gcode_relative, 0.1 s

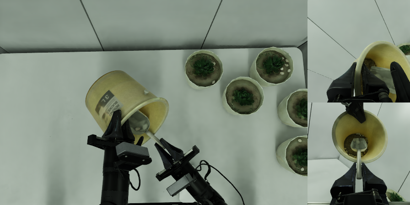R 343 -54 281, 79 58 17, 51 -79 33, 11. L 412 38 435, 96 -11 -24, -24 -73 -64, 11. Camera 327 -33 1146, 16 -1 -99, -8 -100 0

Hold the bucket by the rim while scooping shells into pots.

T1 G91 G1 X-4.6 Y-4.5 Z0.4 A-1.9 B2.6 C0.1 S0.0
T2 G91 G1 X2.1 Y0.9 Z-7.2 A-1.3 B1.9 C0.0 S0.0
